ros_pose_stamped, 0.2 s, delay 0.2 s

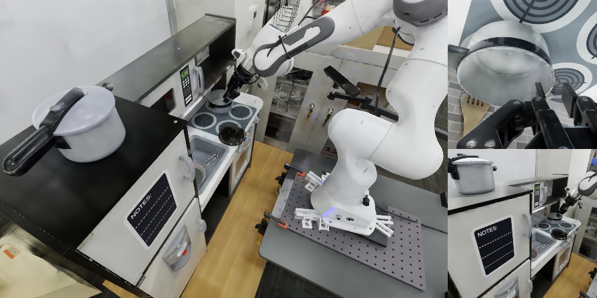R 550 -212 92, 45 25 -86, -49 87 0, 26. Camera 181 531 691, 30 -59 -75, -89 -46 0
pose: {position: {x: 0.5497, y: -0.2118, z: 0.0915}, orientation: {x: -0.245, y: 0.931, z: 0.068, w: 0.260}}
gripper: {position: 0.0263}

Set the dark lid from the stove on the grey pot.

pose: {position: {x: 0.4652, y: -0.1445, z: 0.0918}, orientation: {x: -0.215, y: 0.909, z: 0.083, w: 0.348}}
gripper: {position: 0.0457}
